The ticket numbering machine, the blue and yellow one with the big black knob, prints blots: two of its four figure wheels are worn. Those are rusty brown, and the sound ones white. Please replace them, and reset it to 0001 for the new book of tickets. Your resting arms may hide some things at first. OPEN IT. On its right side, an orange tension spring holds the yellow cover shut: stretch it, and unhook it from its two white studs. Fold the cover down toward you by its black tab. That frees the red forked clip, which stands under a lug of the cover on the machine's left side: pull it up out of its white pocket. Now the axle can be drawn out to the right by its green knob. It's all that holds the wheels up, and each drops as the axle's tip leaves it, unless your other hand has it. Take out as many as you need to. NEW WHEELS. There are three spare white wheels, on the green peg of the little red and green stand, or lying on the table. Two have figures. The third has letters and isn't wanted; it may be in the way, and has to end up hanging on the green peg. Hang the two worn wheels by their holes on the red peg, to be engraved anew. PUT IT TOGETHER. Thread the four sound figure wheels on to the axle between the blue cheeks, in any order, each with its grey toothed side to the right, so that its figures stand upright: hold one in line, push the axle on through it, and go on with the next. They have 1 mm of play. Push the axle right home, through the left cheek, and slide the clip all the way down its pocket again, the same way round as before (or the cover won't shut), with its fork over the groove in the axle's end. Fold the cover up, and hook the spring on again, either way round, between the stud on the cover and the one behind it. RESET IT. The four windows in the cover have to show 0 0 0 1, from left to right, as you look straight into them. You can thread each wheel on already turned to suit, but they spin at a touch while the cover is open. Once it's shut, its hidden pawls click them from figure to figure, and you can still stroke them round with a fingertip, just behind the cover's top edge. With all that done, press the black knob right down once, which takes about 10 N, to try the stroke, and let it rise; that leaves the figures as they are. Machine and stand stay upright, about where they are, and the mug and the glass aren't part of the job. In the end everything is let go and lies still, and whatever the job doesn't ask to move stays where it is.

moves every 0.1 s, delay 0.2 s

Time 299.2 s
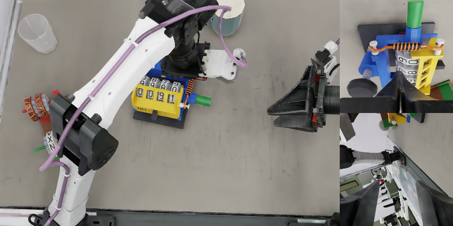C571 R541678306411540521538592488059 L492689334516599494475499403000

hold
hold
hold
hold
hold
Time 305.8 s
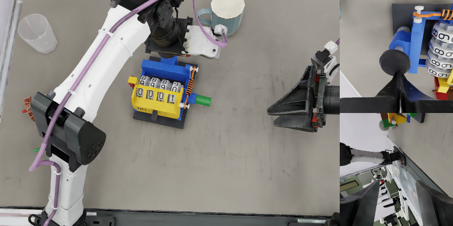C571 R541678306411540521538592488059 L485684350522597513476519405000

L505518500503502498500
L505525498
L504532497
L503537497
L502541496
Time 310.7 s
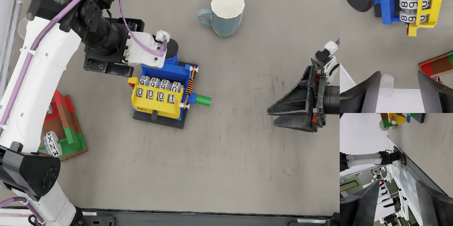C571 R541678306411540521538592488059 L455668336523596513477518405060

L469489478504502499500
L479491483503502499500
L483494483
L485495484
L484497483
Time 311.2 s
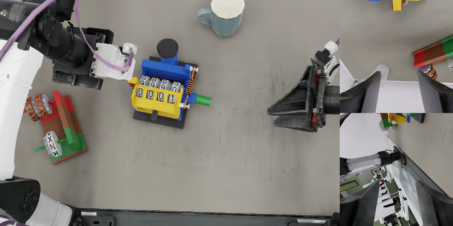C571 R541678306411540521538592488059 L444664331524596516476522405060

L484496483
L488495484
L490496484
L491497485
L491498486
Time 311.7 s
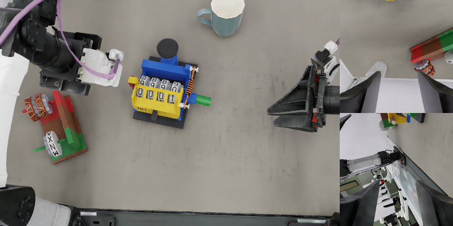C571 R541678306411540521538592488059 L439664328525595516476523406060

L491497486
L493497487
L495498488
L498499489
L499499490
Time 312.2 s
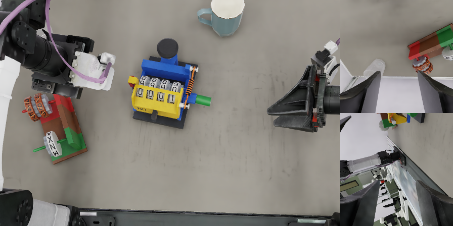C571 R541678306411540521538592488059 L436663327525595516475523406060

L498499490
L498499491
L499498492
L499498495
L500500498
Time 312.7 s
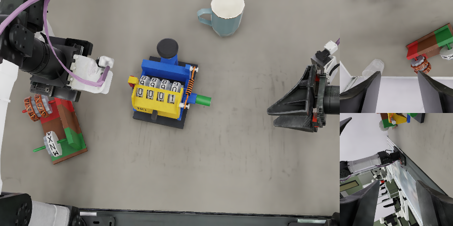C571 R541678306411540521538592488059 L436663325525595516475523406060

hold
L500502501
hold
hold
hold
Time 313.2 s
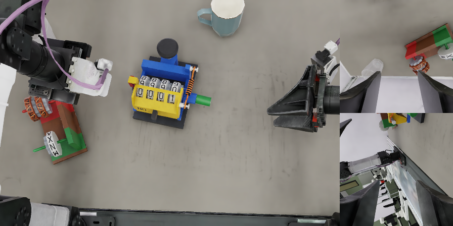C571 R541678306411540521538592488059 L436663324525595516475522406060

hold
hold
hold
hold
hold
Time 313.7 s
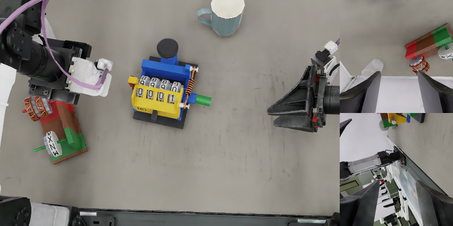C571 R541678306411540521538592488059 L436663324525595516475522406060

hold
hold
hold
hold
hold
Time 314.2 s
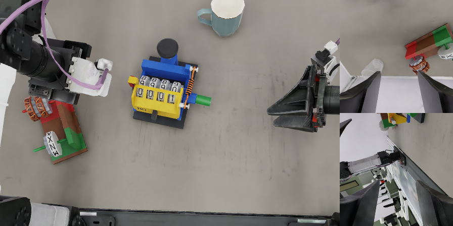C571 R541678306411540521538592488059 L436663324525595516475522406060

done
